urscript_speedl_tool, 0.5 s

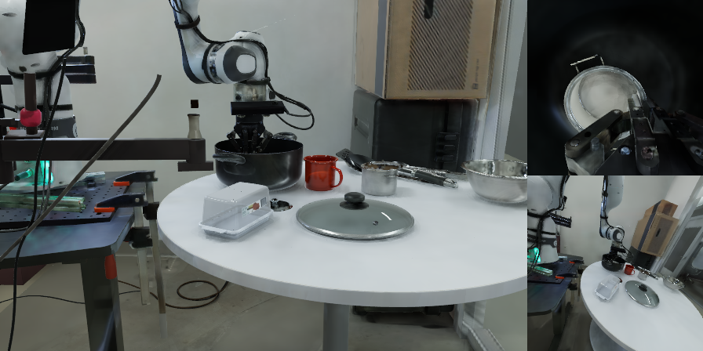R -40 287 1274, -1 100 -3, -99 -1 -16, 4. Camera 346, 0 25 97, 100 0 0

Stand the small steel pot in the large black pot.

speedl(in_tool([0.002, 0.003, 0.021, 0.00, 0.00, 0.00]), a=5)
rq_move(254)
